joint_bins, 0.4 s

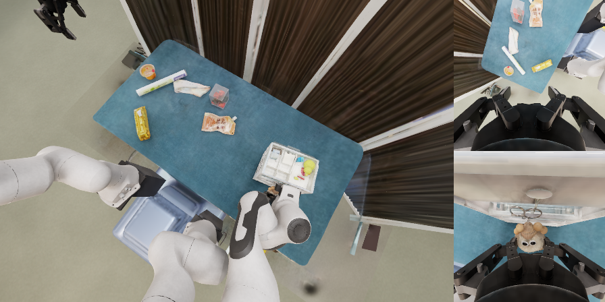R joints 18 -21 -56 -166 -8 163 -92, 343 -426 129, 27 12 -96, 29 -96 -4, 51. L joints 12 -20 10 -107 4 87 42, 394 441 517, 0 0 -100, -90 -43 0, 85. Camera 220 -248 976, 20 14 -97, 56 -83 0

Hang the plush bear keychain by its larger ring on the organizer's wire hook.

131 127 124 128 122 128 132 56 128 128 128 128 128 128 128 255
